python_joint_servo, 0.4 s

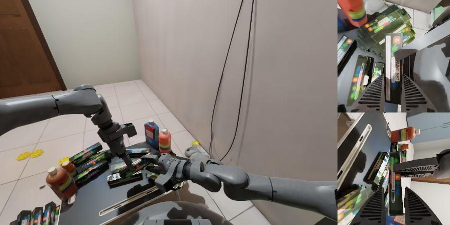R joints -14 -50 -81 -119 -42 -13 13, 464 139 150, 48 76 -43, 25 35 90, 53. L joints -27 61 89 -102 -40 62 -56, 452 207 143, -11 -30 -95, -87 -44 23, 43. Base. Camera 37 27 713, 84 0 -54, 0 -100 0
right.servo_j([-0.247, -0.880, -1.413, -2.071, -0.739, -0.222, 0.220])
right.gripper.move(0.053)
left.servo_j([-0.477, 1.061, 1.554, -1.781, -0.703, 1.090, -0.974])
left.gripper.move(0.043)
base.move(0.000, 0.000, 0.000)

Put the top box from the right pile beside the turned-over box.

right.servo_j([-0.256, -0.849, -1.402, -2.040, -0.749, -0.216, 0.219])
right.gripper.move(0.046)
left.servo_j([-0.506, 1.061, 1.591, -1.780, -0.734, 1.077, -0.954])
left.gripper.move(0.040)
base.move(0.000, 0.000, 0.001)
